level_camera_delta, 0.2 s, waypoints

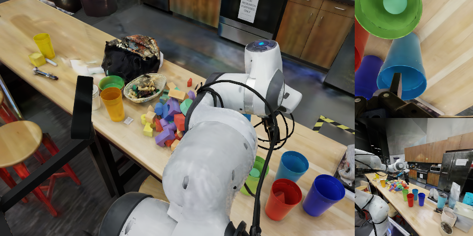R 292 639 525, 29 96 0, -3 1 100, 87. Camera 871, 0 73 68, 100 1 0

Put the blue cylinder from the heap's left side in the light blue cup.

R431499572500499507501
